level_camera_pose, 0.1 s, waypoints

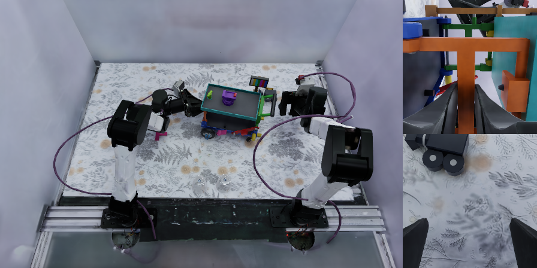R 363 848 639, -13 48 87, 99 2 13, 77. L 11 819 613, 95 0 32, 0 -100 0, 14. Camera 937, -1 86 50, 100 1 0
R591712410487548587599502513077 L503705403595500532500400500014

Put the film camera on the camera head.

R584717419487543589599501514077 L503705403595500532500400501000
